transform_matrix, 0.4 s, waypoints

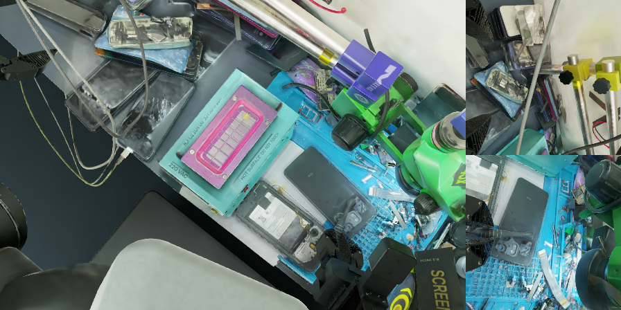R 301 -104 40, 49 31 -82, 24 -95 -22, 13. L 268 450 186, 76 -30 -58, -37 -93 0, 92. Camera 172 15 1073, 12 10 -99, 62 -79 0
right matrix: 0.840 0.235 0.488 0.301 0.086 -0.947 0.308 -0.104 0.535 -0.217 -0.817 0.040; gripper: 0.013
left matrix: 0.536 -0.372 0.758 0.268 -0.213 -0.928 -0.305 0.450 0.817 0.002 -0.577 0.186; gripper: 0.092

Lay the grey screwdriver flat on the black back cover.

right matrix: 0.734 0.587 0.341 0.341 0.404 -0.782 0.476 -0.067 0.546 -0.212 -0.811 0.032; gripper: 0.000
